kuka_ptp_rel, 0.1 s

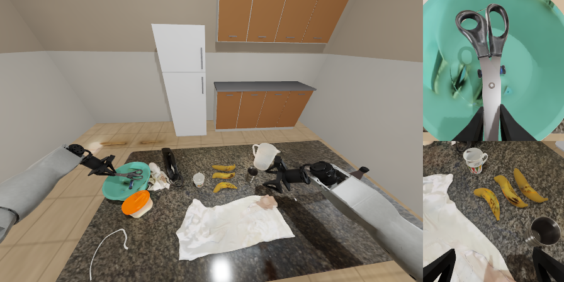R joints 5 -56 3 122 -27 -45 46, 474 -229 238, 37 64 -67, 86 -51 -1, 81. L joints 44 64 -47 -53 10 -14 85, 583 614 143, 3 -44 -90, -99 -11 1, 17. Torso joints -275. Base. Camera 154 59 743, 77 -3 -64, -3 -100 1

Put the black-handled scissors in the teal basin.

R: GRIP(81.9)
L: PTP_REL {A1 0.00, A2 0.00, A3 0.00, A4 0.26, A5 0.00, A6 -0.31, A7 -0.03}
L: GRIP(0.0)
